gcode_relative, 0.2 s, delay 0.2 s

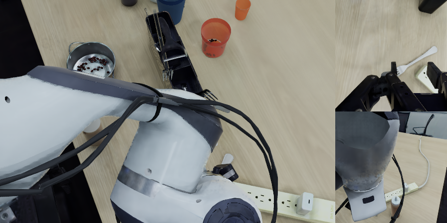R 464 -41 193, 6 41 -91, 97 20 15, 48. Camera 351 -242 998, 13 40 -91, 95 -31 0

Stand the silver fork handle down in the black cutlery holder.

G91 G1 X5.4 Y-0.8 Z-16.1 A2.3 B-0.5 C-7.9 S45.3
